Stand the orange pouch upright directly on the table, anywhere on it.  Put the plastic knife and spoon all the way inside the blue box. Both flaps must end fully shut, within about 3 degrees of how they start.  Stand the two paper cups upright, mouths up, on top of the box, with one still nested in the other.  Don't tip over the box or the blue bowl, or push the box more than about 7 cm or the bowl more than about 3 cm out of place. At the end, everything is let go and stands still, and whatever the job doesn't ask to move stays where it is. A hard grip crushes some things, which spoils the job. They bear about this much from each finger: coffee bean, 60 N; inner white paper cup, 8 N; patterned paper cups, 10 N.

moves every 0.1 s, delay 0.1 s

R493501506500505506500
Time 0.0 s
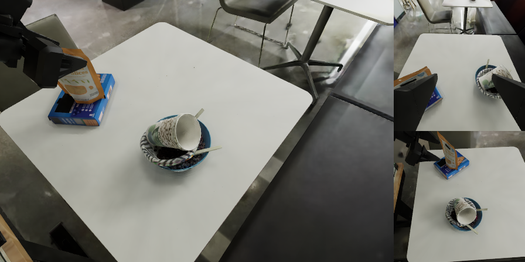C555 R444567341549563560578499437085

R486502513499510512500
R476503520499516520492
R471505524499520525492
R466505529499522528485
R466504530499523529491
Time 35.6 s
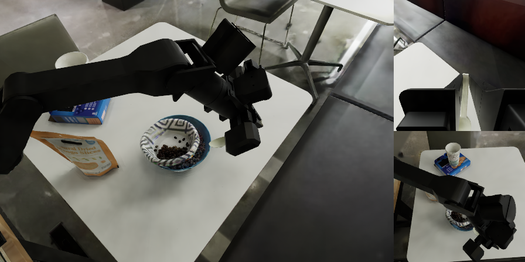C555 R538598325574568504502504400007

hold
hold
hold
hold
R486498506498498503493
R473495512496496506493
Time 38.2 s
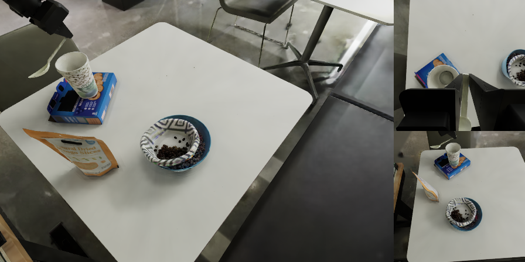C555 R421583381535590525577487437007

R445527529493475498493
R447532528493476498493
R453540527492478498493
R457545525492480498493
R464551521491483499493
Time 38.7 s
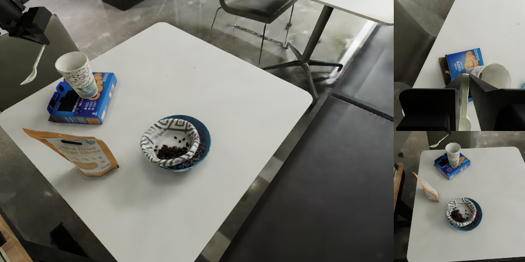C555 R395599394527593526595479476007

R467556519491485500493
R474557515492488501493
R479556511492491502493
R486544507494494502493
R490532505495496501493
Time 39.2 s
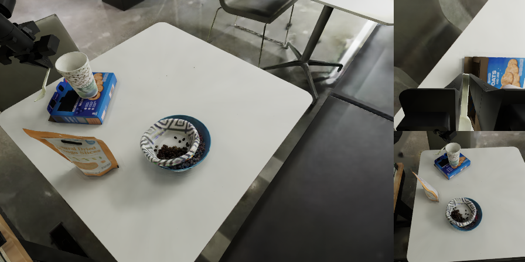C555 R381627401521596518598479500007

R495515502
R499504501
hold
hold
hold
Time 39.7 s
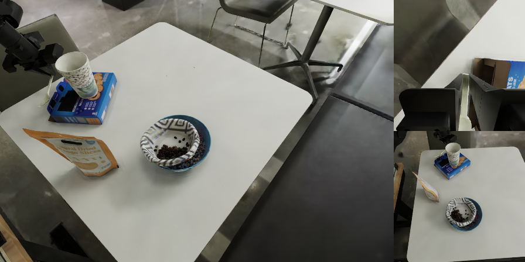C555 R379633401520597515598479503007

hold
R503502500501497498493
R507504500501493496493
R509509499500491497493
R509511498499491499493
R508510498498493497493
R507508498498495494493
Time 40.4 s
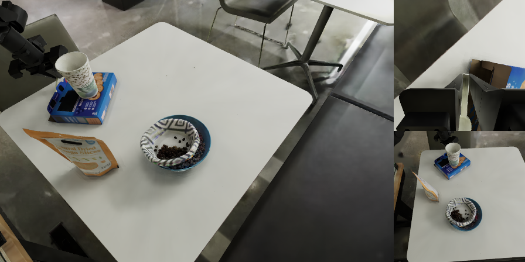C555 R383636401521596518596476515007

R507506498498496492493
R508506497498495491493
R509504497500494492493
R509504497501492494493
R509503497502492495493
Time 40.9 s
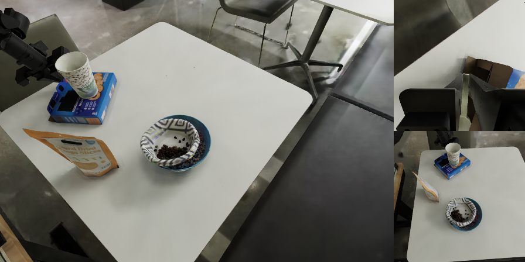C555 R387639400531593519590465524007

R509501496502492495493
R506501497501496497493
R502501498
R500500500500500500514
R499501500500500500508
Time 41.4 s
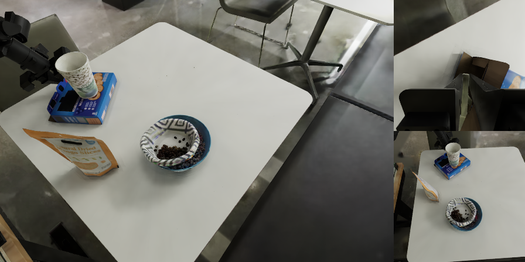C555 R390640399534591524586460531007

R500500500500500500507
R500500500500500500495
hold
hold
hold
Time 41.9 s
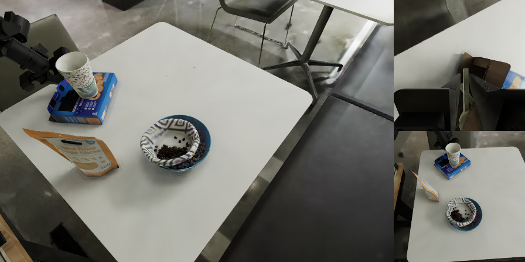C555 R390639399534591524586460531013

hold
R490497498498498499500
R480493497497496499500
R482496489490485497500
R491501482484476495500
R497505476480470493496
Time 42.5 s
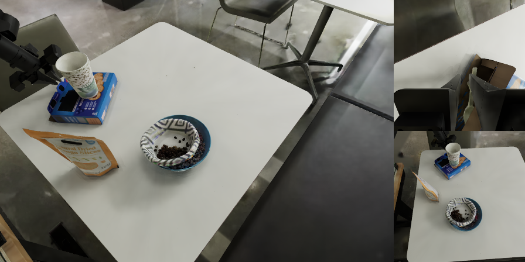C555 R384638396534592520580461546013

R496505474479469494500
R495504473479467494500
R496504473478467493500
R496504474479468493500
R496504474479469493500
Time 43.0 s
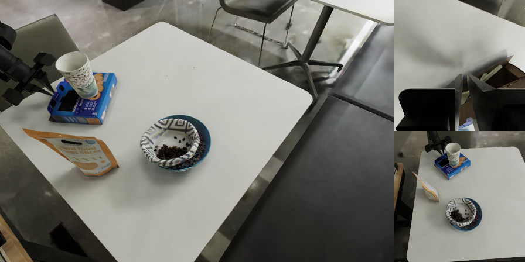C555 R382639383535593506537480591007

R497504478483475495500
R497502484487481496500
R502507492493490498500
R507512497498496499500
R512510498
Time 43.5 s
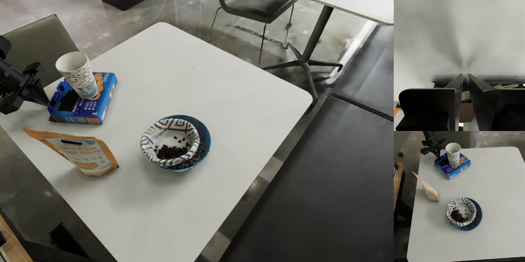C555 R382641375541591498504501600007

R513505499
R511497500
R508494500
R507493500
R508493499
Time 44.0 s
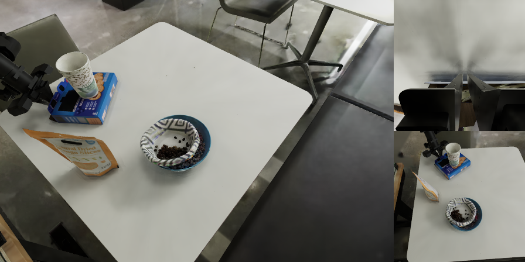C555 R387642375540591499504500600007

R509495499
R510497499
R506499499
R502499500
R490490500
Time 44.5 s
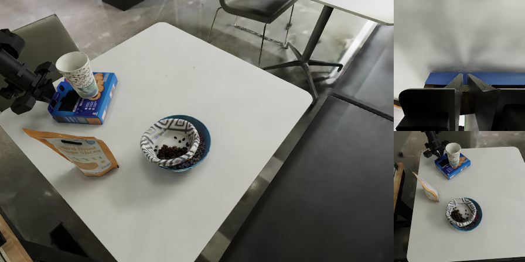C555 R391640374540591498504500600007

R479480501
R484485501
R495495500
hold
hold
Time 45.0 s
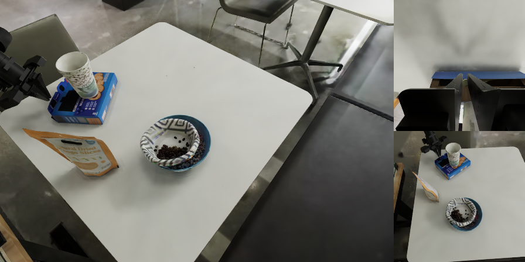C555 R386635375541591499504500600007

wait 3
R503488500
R505476500
R512472500
R516475499
R521487499
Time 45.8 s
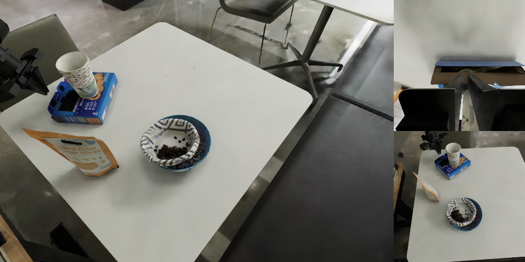C555 R388627374540591498504500600007

R524497499
R517510499
R507517500
R494514501
R486508501
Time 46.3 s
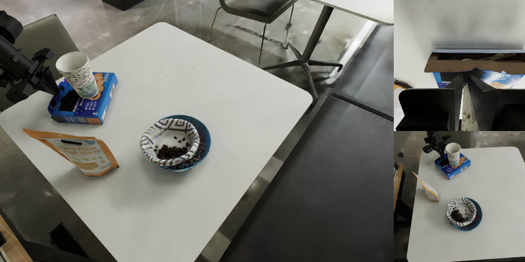C555 R396629374540592499504500600007

R482505502
R482506501
R486511500
R488513501
R495516501
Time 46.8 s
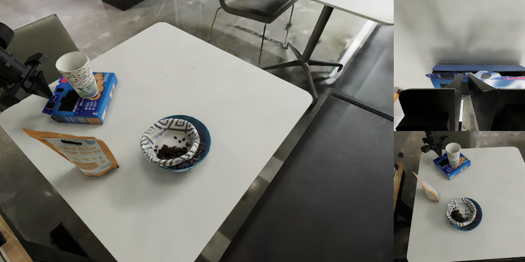C555 R388633374541591499504500600007

R500516501
R505514499
R508511500
R509507499
R508504499
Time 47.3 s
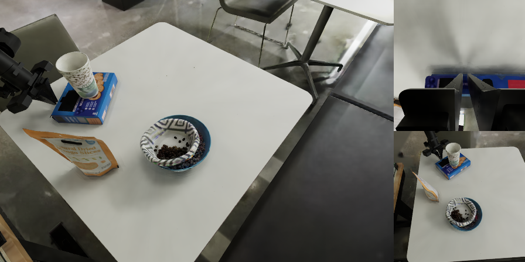C555 R389639374541591498504500600007

R504501500
hold
hold
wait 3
R492496501
R483492502
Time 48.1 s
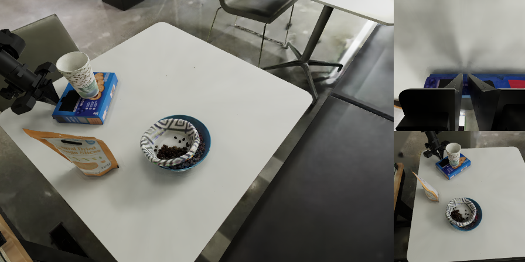C555 R390640375540591499504500600007

R480482501500499500540
R484475499499499500540
R490473500500500500540
R495474500500501500540
R498486499500501500530
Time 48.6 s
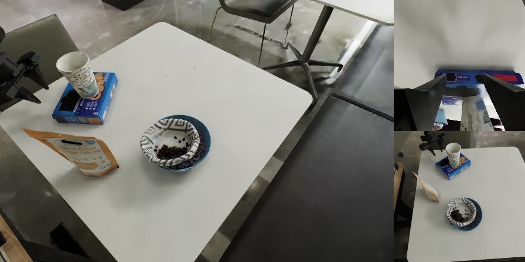C555 R383630375541591498503500600065

R499496499500500500512
hold
hold
hold
hold
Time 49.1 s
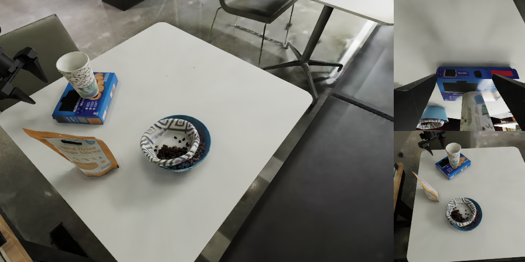C555 R383627375541591499503500600087

hold
hold
hold
hold
hold
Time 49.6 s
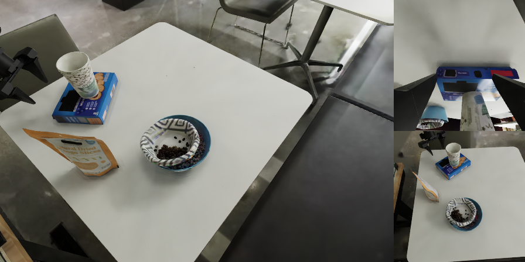C555 R383627375541591498503500600087

hold
hold
hold
hold
hold
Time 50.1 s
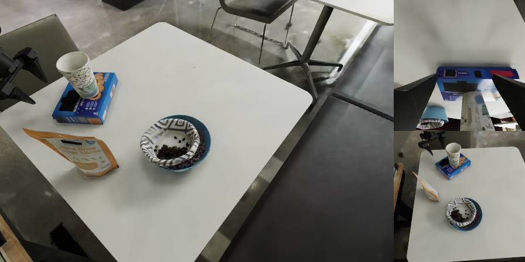C555 R383627375541591498503500600087

done
